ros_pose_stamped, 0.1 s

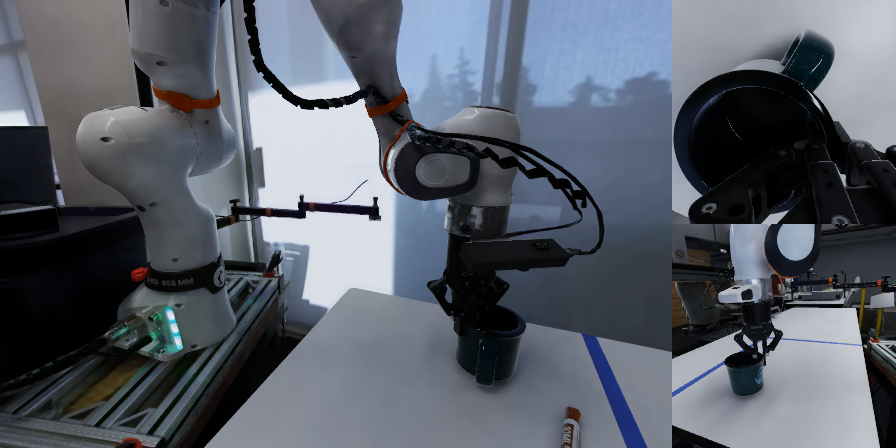R 476 26 78, 0 0 -100, -96 -29 0, 13. Camera 348 -484 400, -16 95 -28, 99 16 -1
pose: {position: {x: 0.4759, y: 0.0263, z: 0.0776}, orientation: {x: 0.804, y: -0.595, z: 0.000, w: 0.001}}
gripper: {position: 0.0125}

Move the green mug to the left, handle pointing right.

pose: {position: {x: 0.4743, y: 0.0280, z: 0.0907}, orientation: {x: 0.804, y: -0.594, z: 0.000, w: 0.002}}
gripper: {position: 0.0384}
